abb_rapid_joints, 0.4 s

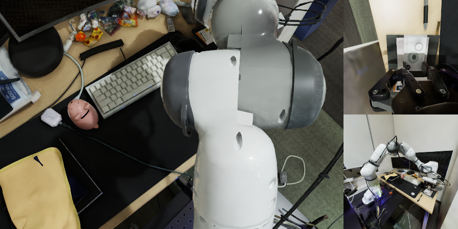R joints -39 40 -17 -96 14 135 -49, 394 -551 59, -1 0 -100, 25 97 -1, 43. Camera 125 12 936, 25 -25 -93, -71 -71 0
MoveAbsJ [-39.2,39.8,-17.1,-96.4,14.2,135.2,-49.1], vmax, fine, tool0;
g_MoveTo 42.8;

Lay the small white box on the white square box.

MoveAbsJ [-39.8,41.7,-16.2,-95.1,15.7,136.1,-50.7], vmax, fine, tool0;
g_MoveTo 2.9;
